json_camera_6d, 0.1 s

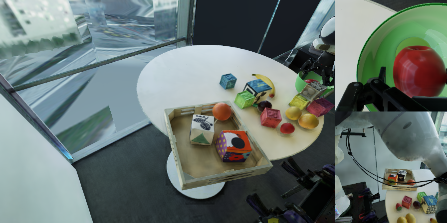R 682 -128 775, -1 68 73, 34 69 -64, 84. Camera 518, 0 -69 -72
{"arm": {"position": [0.682, -0.128, 0.775], "rotation": [0.941, -0.242, 0.237, 0.339, 0.689, -0.640], "gripper": 0.084}}

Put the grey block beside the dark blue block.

{"arm": {"position": [0.679, -0.164, 0.724], "rotation": [0.945, -0.231, 0.232, 0.327, 0.683, -0.653], "gripper": 0.084}}
